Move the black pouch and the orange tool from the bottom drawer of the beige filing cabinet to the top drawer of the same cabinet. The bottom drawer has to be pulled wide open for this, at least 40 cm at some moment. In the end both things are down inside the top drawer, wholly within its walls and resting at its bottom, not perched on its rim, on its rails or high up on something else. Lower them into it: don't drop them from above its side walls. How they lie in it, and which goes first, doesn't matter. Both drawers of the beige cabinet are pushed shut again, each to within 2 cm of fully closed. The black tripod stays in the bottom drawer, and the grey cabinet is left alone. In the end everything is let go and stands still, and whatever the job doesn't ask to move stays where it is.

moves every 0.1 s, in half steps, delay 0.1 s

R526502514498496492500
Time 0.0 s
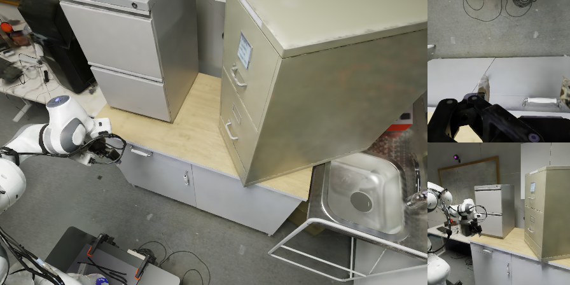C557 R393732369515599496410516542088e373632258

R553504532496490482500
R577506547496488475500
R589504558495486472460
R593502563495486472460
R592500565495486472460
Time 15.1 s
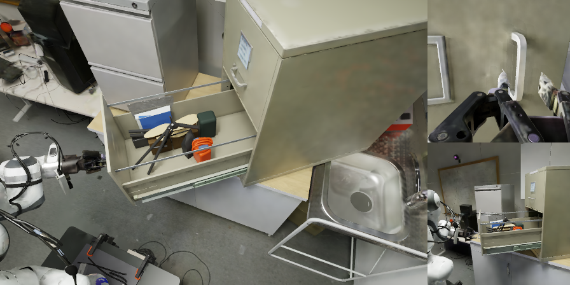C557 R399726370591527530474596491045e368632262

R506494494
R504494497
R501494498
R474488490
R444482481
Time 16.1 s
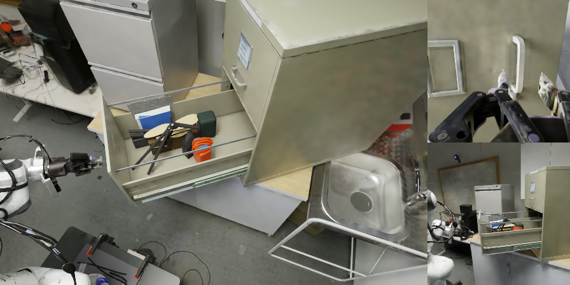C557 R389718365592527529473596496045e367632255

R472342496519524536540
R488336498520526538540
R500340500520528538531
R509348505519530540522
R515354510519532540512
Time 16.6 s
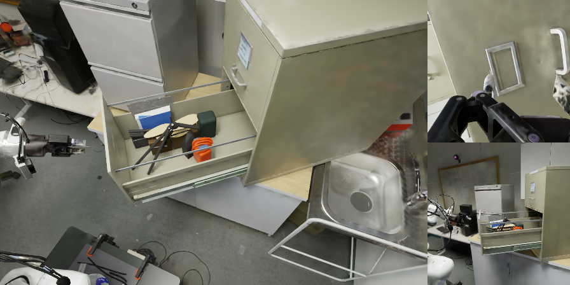C557 R388687363589542520454587518085e367633242

R527364517519534540500
R537370525519534540500
R553384529519536540500
R565392536519536540500
R583410544519536540500
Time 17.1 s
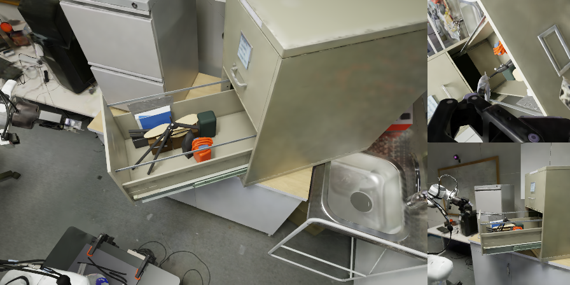C557 R398660363581558510444571544088e368633243

R596424550519536540500
R595448552517530535500
R587468553513526530500
R579482551512522527500
R553492545509514521500
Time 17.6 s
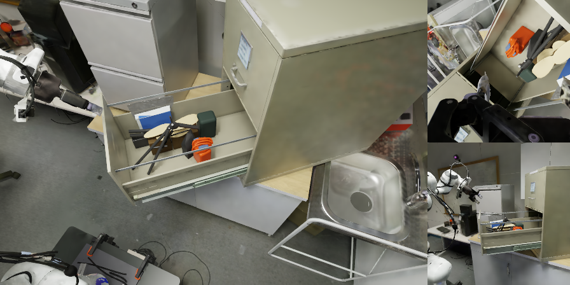C557 R419648367571570503444554564088e371632252

R554498543509514521500
R560500544511514522500
R572500547514516524500
R561502547513514521500
R566510550515514522500
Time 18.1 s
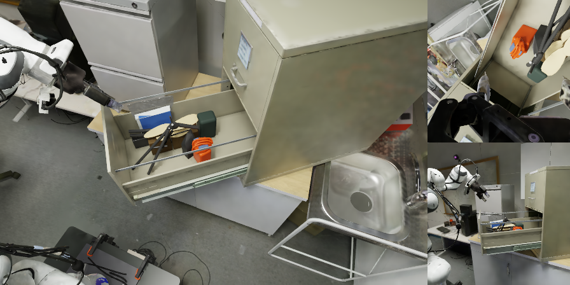C557 R432646369564576501447544573088e375632259

R569516554517514523500
R577520554518518526500
R563516551515514522500
R567524553515516522500
R568530556517516523500
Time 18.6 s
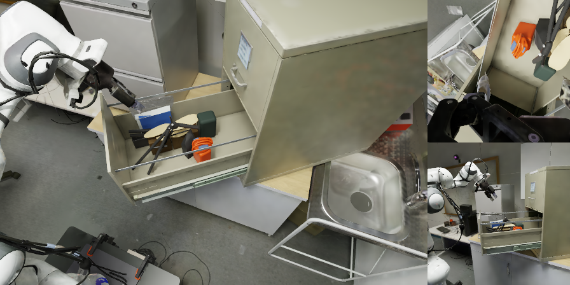C557 R446648372556583501451532581088e379632265

R577536556518518526500
R562530550515514522500
R563536551515514522500
R563542551514516524500
R570550550515518527500
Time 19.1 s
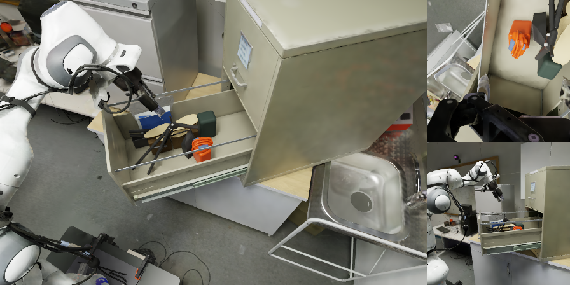C557 R458654375545589503456519588088e385634272

R558542548513514521500
R562548550513514521500
R562554550514516524500
R567560548515518527500
R560550544513514523500
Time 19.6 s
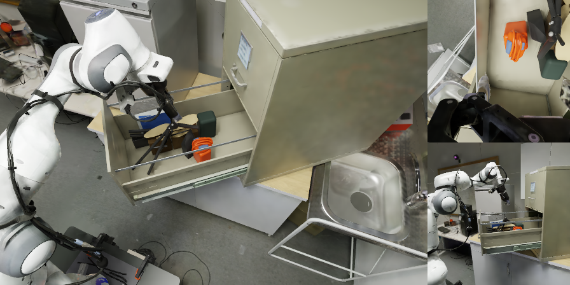C557 R470662377533594505464508593088e392636278

R562554545513516523500
R561558547513516523500
R565566547512518525500
R556556544510514519500
R554564543508514518500
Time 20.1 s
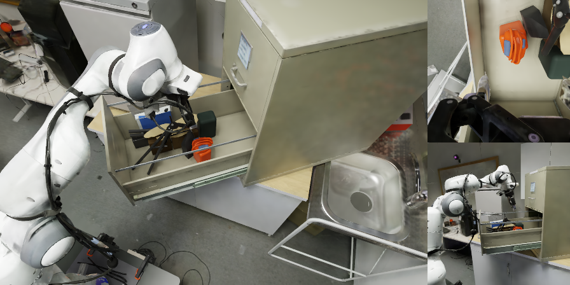C557 R481672379520598507473499596088e400640284

R549570543508514518500
R549576543510514519500
R544566540509512516500
R531566535503508515500
R517560532498506512500
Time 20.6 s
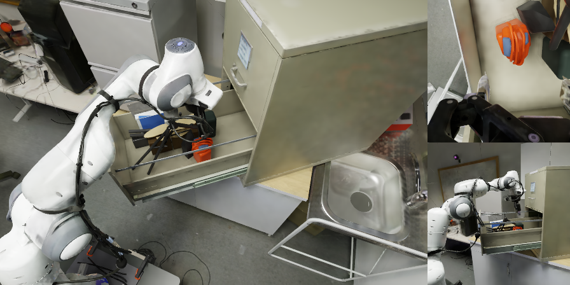C557 R489684381511599508480494598088e407645288

R506554531495504513500
R501550528493502512500
R498544524494502511500
R499538522494502511500
R497532521495502509500
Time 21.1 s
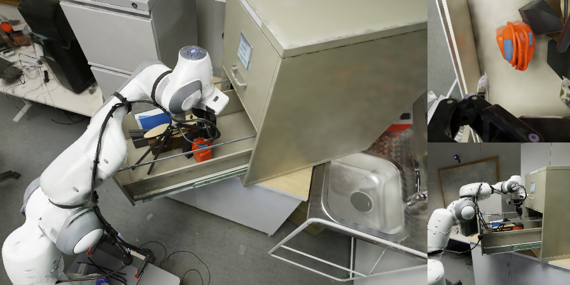C557 R490692382507600504480497598088e410648292

R496530520495502509500
R497530519495502509500
R497530519495502509500
R497526519498502508500
R497520519499502506500
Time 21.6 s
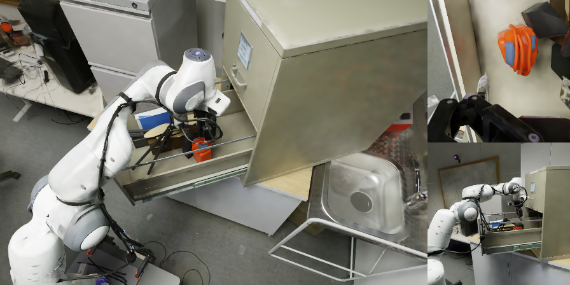C557 R490695382505600501481500598088e412650294

R497516519499502506500
R497512519499502506500
R497512519
R497514519
R499512518
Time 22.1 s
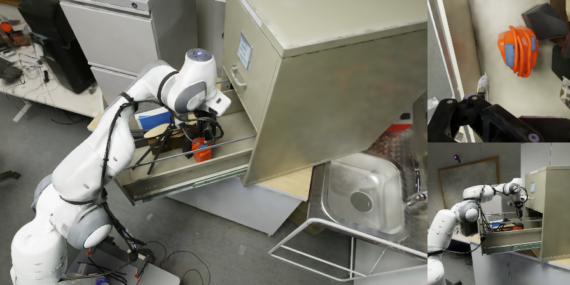C557 R490697383503600501481500598088e413652295

R499506513
R500500509
R498494504
R497492501
R496494500
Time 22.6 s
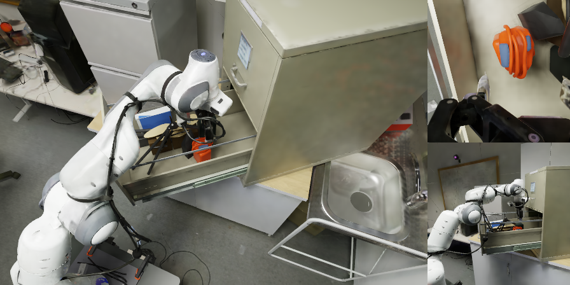C557 R490698385502600501482500598088e415655298

R496498498
R496502498
R497502496
R499502497
R499502497
R499502497
R499502497
R499502497
R499502497
R499502497
hold
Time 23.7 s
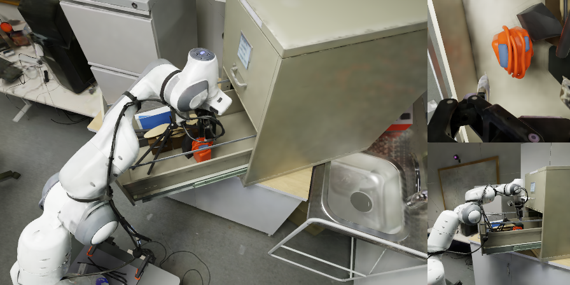C557 R490697385502600501481500598088e415655298

hold
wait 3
R499518497501498503500
R498538495498496508500
R499554497498496512500
R503564499499494513500
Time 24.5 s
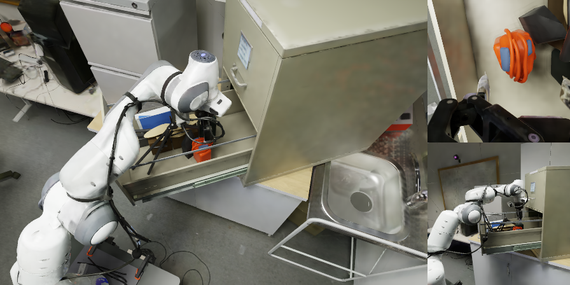C557 R489701384499600499481501598088e415655298

R506564501501492514500
R510558503501492514500
R511550506503492511500
R511534509505492507500
R509526509505492507500
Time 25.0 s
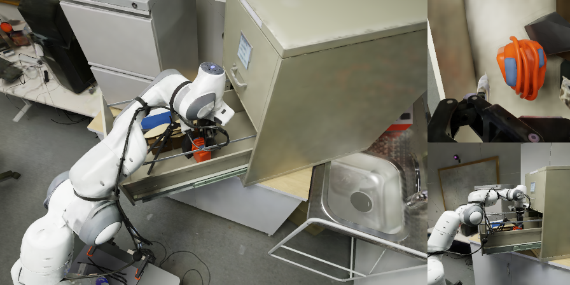C557 R488711383491600496480502598088e417656298

R509522512506494506500
R509522512506494506500
R509524512505494507500
R509526512505494507500
R510526510503494506500
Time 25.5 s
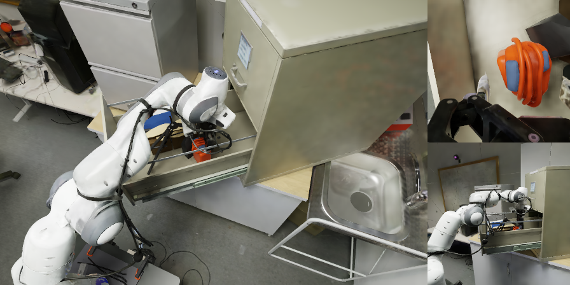C557 R488714382488599496479502598088e418657299

R510520510504494505500
R509514512504494505500
R509508512505494503500
R509504512505494503500
R509502512505494503500
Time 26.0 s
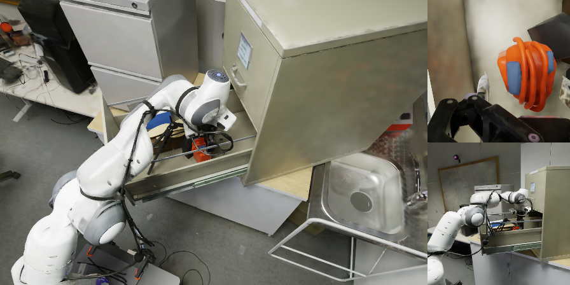C557 R488716382487599495478502598088e419658299

R509502512505496503500
R509502512505496503500
R509502509
R505502507
R503500504
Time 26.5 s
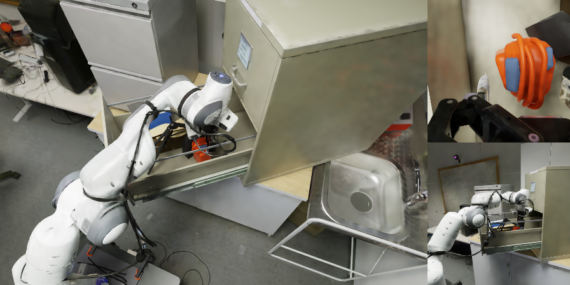C557 R489717383486599497476499597088e420660299

hold
R497498501
R496498498
R496498495
R496500495
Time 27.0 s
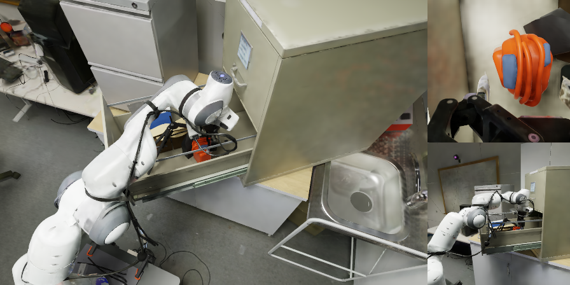C557 R489717384486599498476499597088e421660300

R497500496
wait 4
R496510498
R495520497499502502500
R495530497
R493538496498500504500
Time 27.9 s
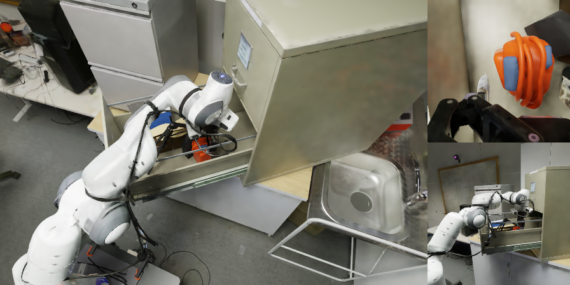C557 R489718384485599497475500597088e421660300

R496538500
R498536504
R500532504
R500530504
R498536504
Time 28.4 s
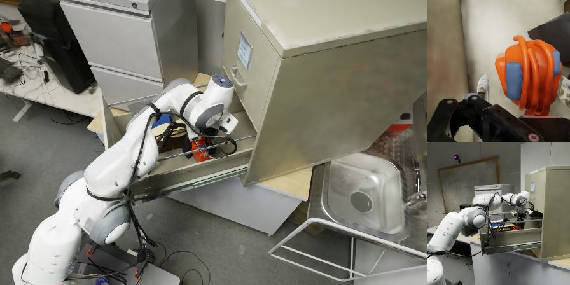C557 R488721383483598495475500597088e421660300

R496542503
R496544503
R496544503
R496544503
R496544503
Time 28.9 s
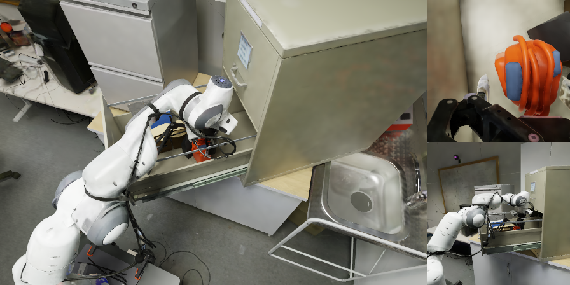C557 R488721383484599496476500597088e420659299

R496544503
R496544503502500501460
R496544503502500501460
R496546498499500502460
R498552492497500501460
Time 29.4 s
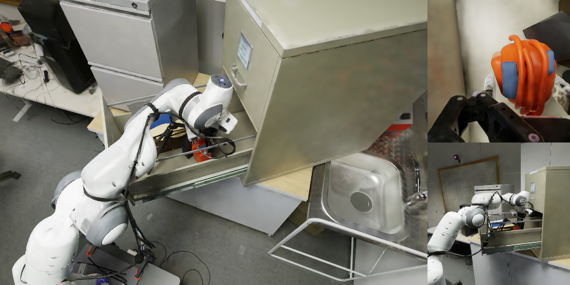C557 R488720384484599498476498597065e420659299

R494558499496500503460
R491564504496498503460
R489568503495498504460
R489568503495498504460
R489568503495498504460
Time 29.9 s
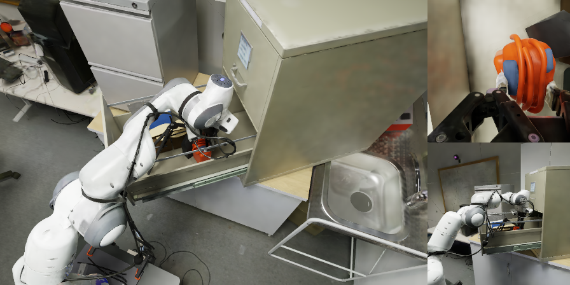C557 R489718383485599499476498597049e420658298

R489568503
R489568503
R489568503
R489568503
R489568503
R489568503
R489568503
R489568503
R489568503
R489568503
R489568503
R489568503
R489568503
R489568503
R489568503
R489568503
R489568503
R500500500500500500490
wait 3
R500500500500500500522
R500500500500500500522
R500500500500500500522
R501498498500500500515
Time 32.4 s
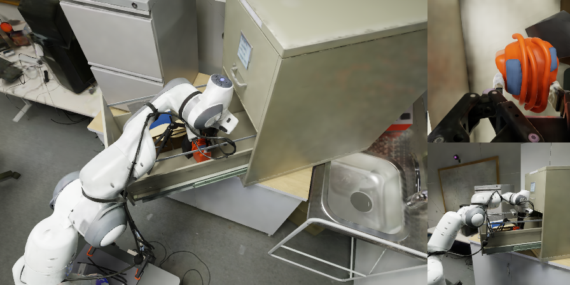C557 R488719383485599498476498597065e420658298

R503492499501500498505
R503490499
R503490499
R503490499
R503492499
R503494499
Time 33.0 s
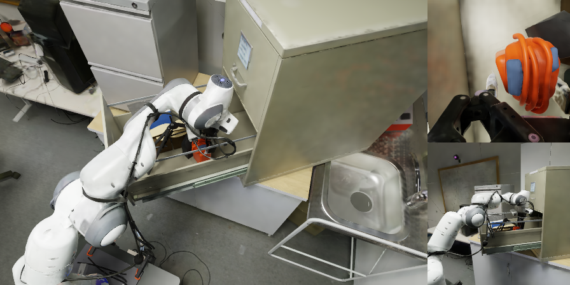C557 R488719383485599499476498597071e420658298

hold
hold
R501502503497500501517
R502502508496500503517
R500502512496500503515
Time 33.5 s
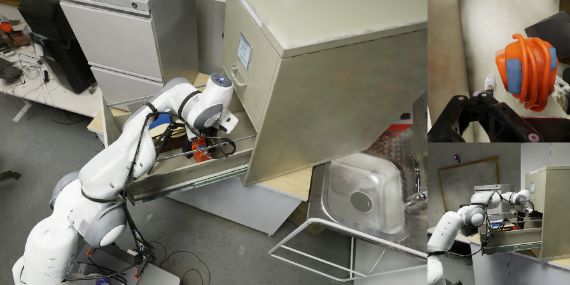C557 R489718383485599499476498597083e420658298

R499504513495500504505
R498506512495500504500
R498506512
R497506510
R495504509
